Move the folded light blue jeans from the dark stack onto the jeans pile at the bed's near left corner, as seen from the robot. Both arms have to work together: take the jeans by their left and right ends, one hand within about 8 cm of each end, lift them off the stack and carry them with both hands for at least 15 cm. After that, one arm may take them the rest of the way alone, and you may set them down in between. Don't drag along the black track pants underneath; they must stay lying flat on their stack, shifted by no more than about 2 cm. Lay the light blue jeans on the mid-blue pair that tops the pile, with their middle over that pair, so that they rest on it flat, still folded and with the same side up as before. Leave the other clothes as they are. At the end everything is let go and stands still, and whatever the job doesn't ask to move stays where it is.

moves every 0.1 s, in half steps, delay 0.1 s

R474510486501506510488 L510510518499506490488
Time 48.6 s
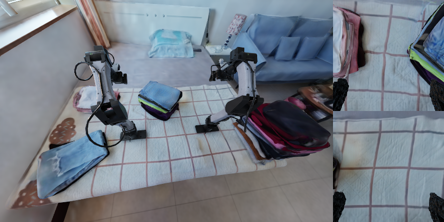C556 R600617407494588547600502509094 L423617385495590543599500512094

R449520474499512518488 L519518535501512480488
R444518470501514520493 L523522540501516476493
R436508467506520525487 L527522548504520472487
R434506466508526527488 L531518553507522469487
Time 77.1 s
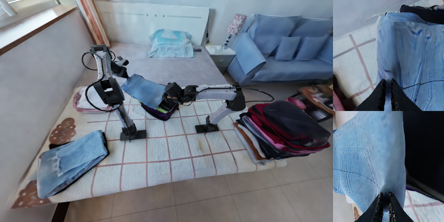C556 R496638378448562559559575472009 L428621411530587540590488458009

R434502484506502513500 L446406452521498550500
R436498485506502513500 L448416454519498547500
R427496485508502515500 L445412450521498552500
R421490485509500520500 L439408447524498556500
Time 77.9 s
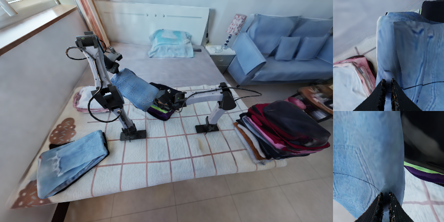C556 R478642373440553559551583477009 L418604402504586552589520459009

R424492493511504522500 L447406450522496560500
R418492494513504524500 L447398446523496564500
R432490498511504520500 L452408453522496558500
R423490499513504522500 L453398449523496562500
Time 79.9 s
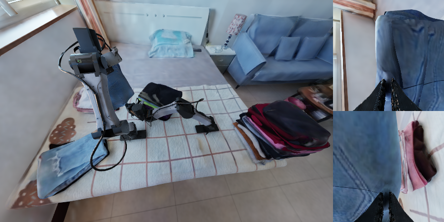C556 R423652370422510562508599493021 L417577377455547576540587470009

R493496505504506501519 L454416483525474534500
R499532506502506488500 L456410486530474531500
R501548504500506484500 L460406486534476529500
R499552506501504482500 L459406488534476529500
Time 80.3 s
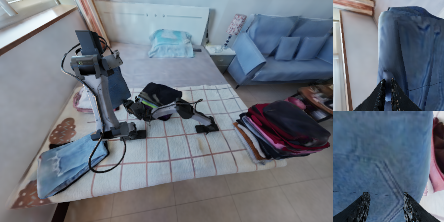C556 R422644371423503563500600496040 L416578377453548574538587467009

R511544506500504484500 L433408474535468525500
R521538505498502484500 L411408461535460521500
R526538504498500484500 L409412461534460517500
R546514505498500486500 L415420459530464516500
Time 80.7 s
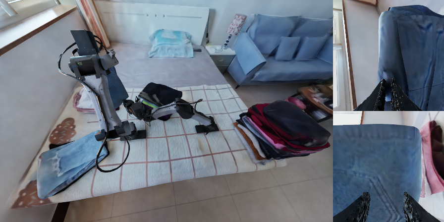C556 R424650371424507564505600496040 L406577371441547566540588474009

R562466505 L421420462530470514500
R572426504 L419420462530470514500
R576398507501500510500 L421422460528468516500
R577400509500500512500 L427424459526470518500
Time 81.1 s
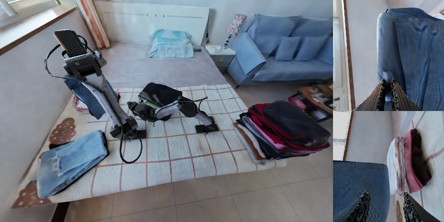C556 R433648371424511564511599496040 L395577363431548555547587483009

R583420512499498508500 L429426457524470518500
R563448513 L446424470523478520500
R563452513 L458428466521478521500
R567450510 L468432457519476519500
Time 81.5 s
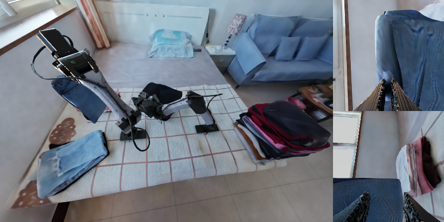C556 R443638373425508565507600496040 L387577356426549547551586491009

R582448508 L466434443518468519500
R562448507 L473434452516472518500
R562444507 L482442441516468518500
R566454505 L487448425516462516500
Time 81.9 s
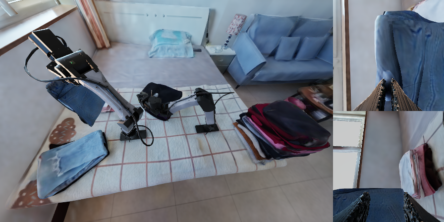C556 R453630374425507566505600496040 L386576350423550540553585496009

R566468503499494496500 L489450420516460516500
R556470502499496496500 L501452409514460516500
R544480500499494494500 L509452406514460518500
R540498500499494490500 L512452401511460520500
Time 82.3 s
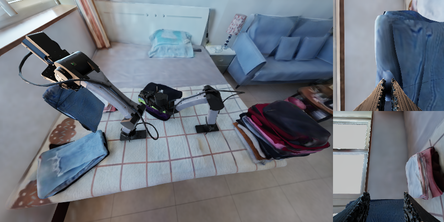C556 R461622375425504566502600496040 L385578336419554524557582508009

R530510500498494488500 L516458405509464520500
R522514499497494490500 L518464414507470519500
R514514498497494490500 L517470422503478519500
R514516498497494490500 L518478434502486516500
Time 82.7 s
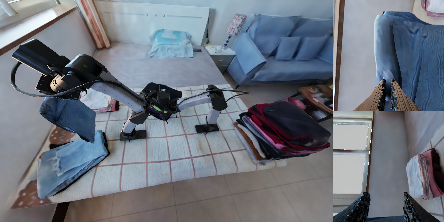C556 R464622376425505566503600496040 L389579318416554506553581525009

R512514498497494492500 L514482447500494516500
R514514498499494492500 L507482465498502514500
R510510497499496494500 L502478484496510516500
R507506497 L497476492494512515500
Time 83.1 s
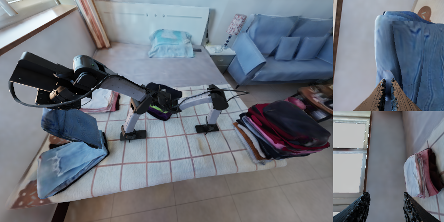C556 R465624376424507565506600496040 L394581307416555496550580533009

R500504498 L495476491494512515500
L494478487494510515500
L494478487494508513500
L493478493494510513500
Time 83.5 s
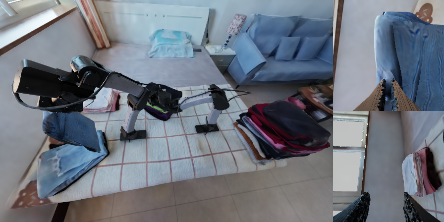C556 R465624375424509564507600495040 L396581304415553495549581533009

L493480495496510512500
L493480493498508512500
L494480489498506512500
L491476495496508512500
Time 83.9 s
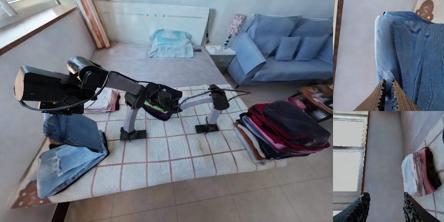C556 R465624375424509564507600495040 L397582302416553494548581534009

L488474500496510512500
L487472506496510514500
L489472506496510514500
L489472506496508514500
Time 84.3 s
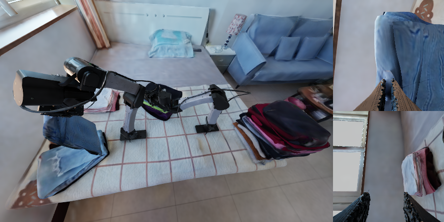C556 R465624375424509564507600495040 L397582302416554494549581533009

L488472502498508514500
L489474505498506512500
L492476503497506510500
L492484501497504508500
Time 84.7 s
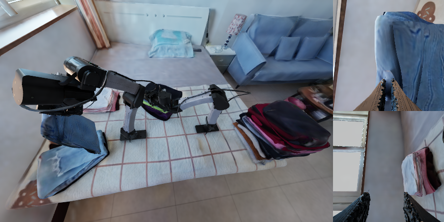C556 R465624375424509564507600495040 L396580303414550497547582532009

L494490497
L495496495
L497500493
L499502494
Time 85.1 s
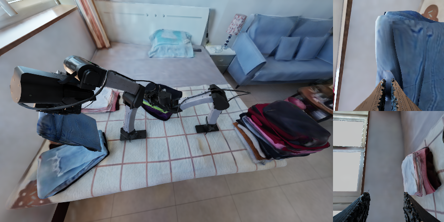C556 R465624375424509564507600495040 L396578303412548497545584530009

L501504496
L501506496
L500506498
L500506498
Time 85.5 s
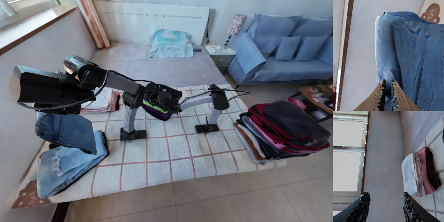C556 R465624375424509564507600495040 L396578303412548497545585529009

L500506498
L500506498
L500506498
L500506498
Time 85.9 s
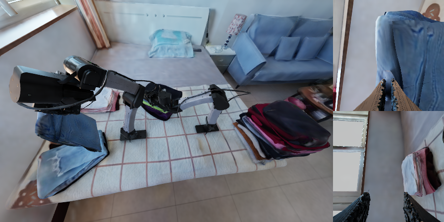C556 R465624375424509564507600495040 L395578302412548497545584530009

L500504498
hold
hold
hold
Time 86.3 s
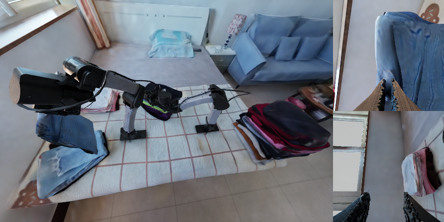C556 R465624375424509564507600495040 L395579302412548497545584530009

hold
hold
hold
hold
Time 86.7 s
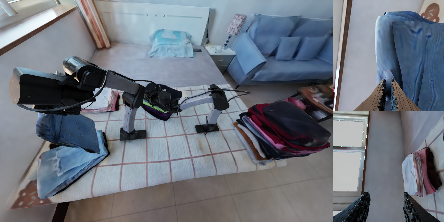C556 R465624375424508564507600496040 L395579302412548497545584530009

hold
hold
hold
hold
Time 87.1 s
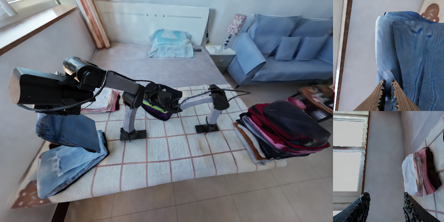C556 R465624375424508564507600496040 L395579302412548497545584530009

hold
hold
hold
hold
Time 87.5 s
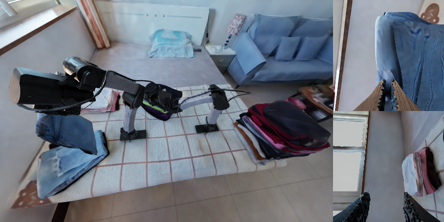C556 R465624375424508564507600496040 L395579302412548497545584530009

hold
hold
hold
hold
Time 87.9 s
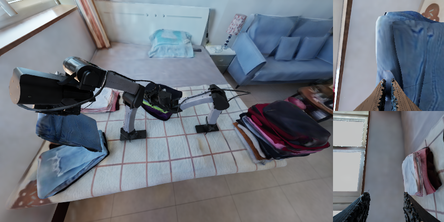C556 R465624375424508564507600496040 L395579302412548497545584530009

hold
hold
hold
hold
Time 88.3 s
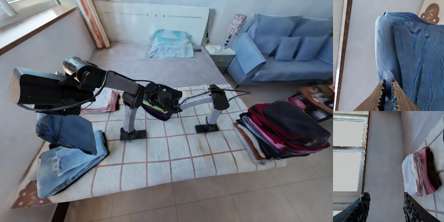C556 R465624375424508564507600496040 L395579302412548497545584530009

hold
hold
hold
hold
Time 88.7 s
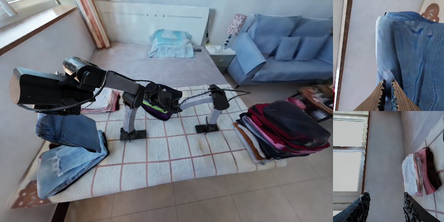C556 R465624375424508564507600496040 L395579302412548497545584530009

hold
hold
hold
hold
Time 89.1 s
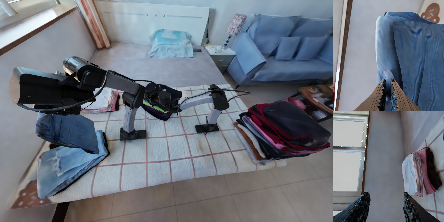C556 R465624375424508564507600496040 L396579302413548497545584530009

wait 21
L498524500505500493500
L496550497510500487500
L489570490515500480500
L482580483518498476500
L469558475515498478500
L455542463515496480500
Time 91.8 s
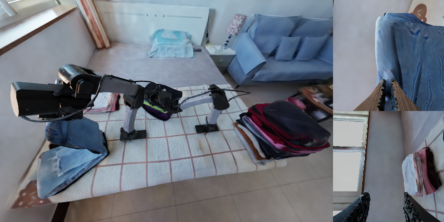C556 R465624375424508564507600496040 L394589301419558502555575536009

L437530446515496482500
L427524435512494484500
L436510442505494491500
L439506447503494494500
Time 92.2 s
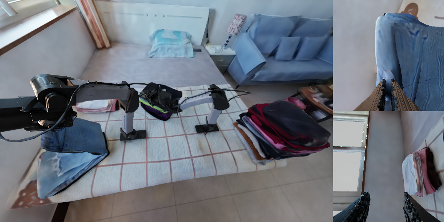C556 R465624375424508564507600496040 L383595293427567509564564543009

L442504453501494494500
L435506448501496494500
L427518443503496492500
L428522441503496492500
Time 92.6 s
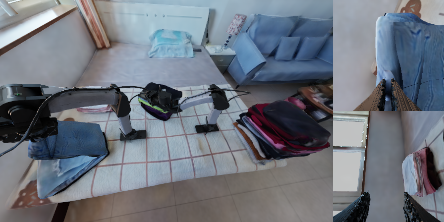C556 R465624375424508564507600496040 L374598286430571512567558546009

L429524443503496492500
L429526445501496492500
L429530447501498494500
L430532450501498494500
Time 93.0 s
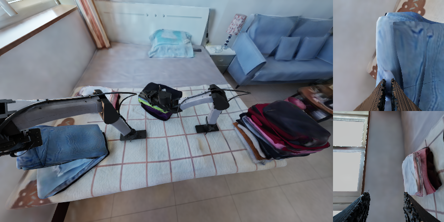C556 R465624375424508564507600496040 L364604278435575515571551549009

L432538450501498494500
L432542452501498494500
L434546454501500494500
L436550456501500494500
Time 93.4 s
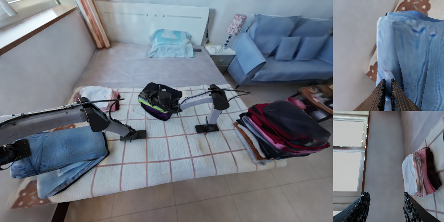C556 R465624375424508564507600495040 L355612270440578518573544552009

L438554457501500494500
L439556459501500494500
L443562463501500494500
L446568466501500492500
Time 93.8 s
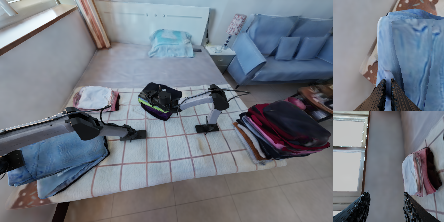C556 R465624375424508564507600495040 L346622263443580521575540553009

L450570469503500492500
L452574471503500492500
L453580473503500492500
L459580478503500490500
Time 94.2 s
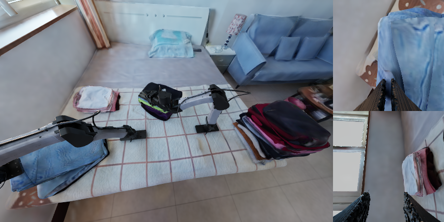C556 R465624375424508564507600495040 L339633258446581523576536554009

L462586482504500488500
L466590485506500489500
L475574490503500490500
L481572493505500491500
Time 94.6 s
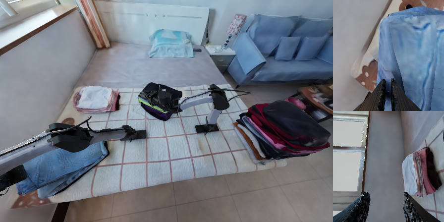C556 R465624375424508564507600495040 L334645254448582524577533555009

L486570498506500489500
L490568503506500489500
L493570505508500487500
L495568507508500487500
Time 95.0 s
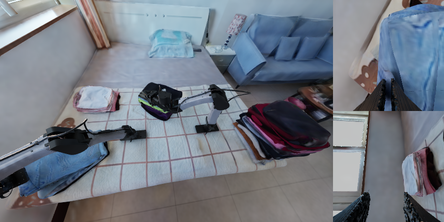C556 R465624375424508564507600495040 L332649252448582524577533555009

L497568508508500485500
L499566510508500485500
L502562512508500485500
L502558512508500487500
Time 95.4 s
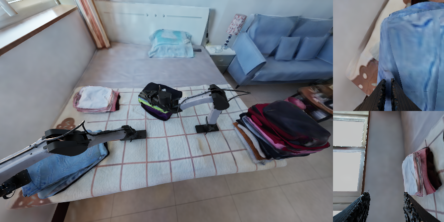C556 R465624375424508564507600495040 L331654251449582525577532555009

L504556513508500487500
L504560513508500485500
L504562515508500485500
L504558515508500485500
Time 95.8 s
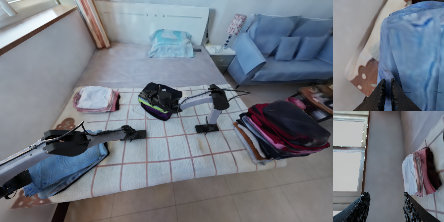C556 R465624375424508564507600495040 L330656250449582525577531555009

L506552515508500487500
L508548517508500487500
L508546517508500487500
L508542517506500487500
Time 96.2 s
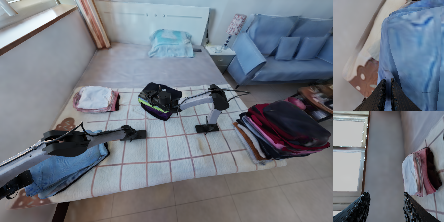C556 R465624375424508564507600495040 L330657250449582525578531555009

L508540517506500487500
L510538518506500487500
L510530516508500487500
L512524516508498487500
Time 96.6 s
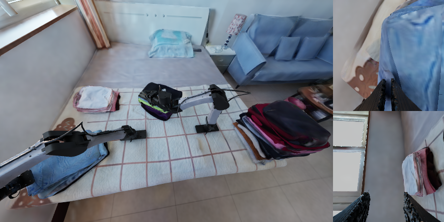C556 R465624375424508564507600495040 L329660250450583525578531554009

L514518516508498489500
L514508514507498491500
L514506514507498491500
L512504514505500493500
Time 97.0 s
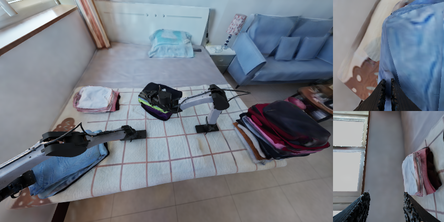C556 R465624375424508564507600495040 L329661250451583525578530555009

L512504514505500493500
L512504514507500493500
L512504514507500493500
L512504514507500493500
L512504512507500493500
L512502512505500495500
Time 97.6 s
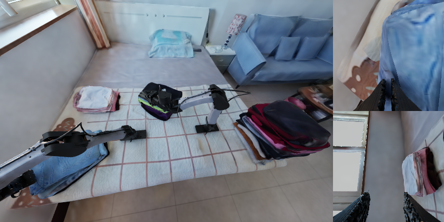C556 R465624375423508564507600495040 L329662251452584526578529555009

L509502507505500495500
L508502503
L506500501
L503498496
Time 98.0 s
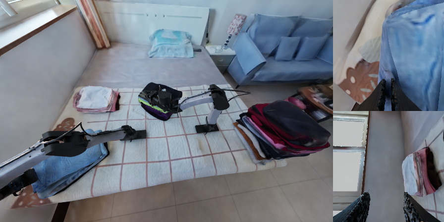C556 R465624375423508564507600495040 L330662253454584528579525556009

L499498494
L499498494
L499502494
L497500493
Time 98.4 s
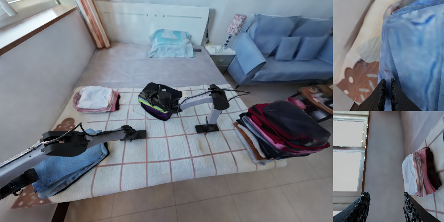C556 R465624375424508564507600495040 L331662253454584528579524556009

L497500493497500504519
L497500493497500504519
L495498491495500505513
L494500489495500505500
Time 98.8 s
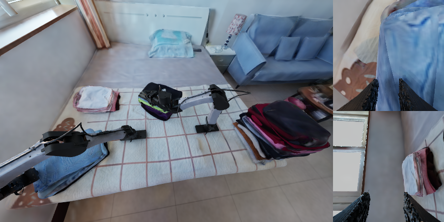C556 R465624375424508564507600495040 L331662254455585529580523556027

L494500489495500505500
L492498489495500505500
L495484493495500505500
L499470496495500505500
